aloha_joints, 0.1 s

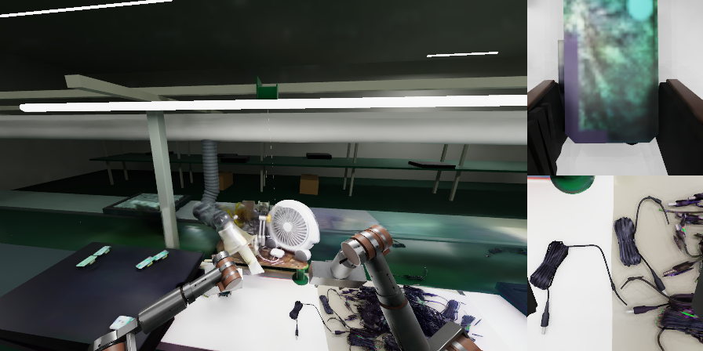R joints -49 86 74 -114 -1 125 31, 634 -214 183, 53 -6 -85, -11 -99 0, 72. L joints -130 -96 134 -71 -1 94 -68, 741 171 27, 41 10 -91, 24 -97 0, 39. Torso joints 433. Base. Camera 132 2 692, 97 1 -25, 1 -100 0
[-2.264, -1.678, 2.331, -1.238, -0.015, 1.633, -1.181, 0.54, -0.857, 1.497, 1.294, -1.995, -0.025, 2.176, 0.536, 1.00, 0.433, 0.000, 0.000, 0.000]

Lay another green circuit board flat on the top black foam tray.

[-2.263, -1.676, 2.331, -1.276, -0.015, 1.667, -1.181, 0.00, -0.857, 1.497, 1.294, -1.995, -0.025, 2.176, 0.536, 1.00, 0.433, 0.000, 0.000, 0.001]
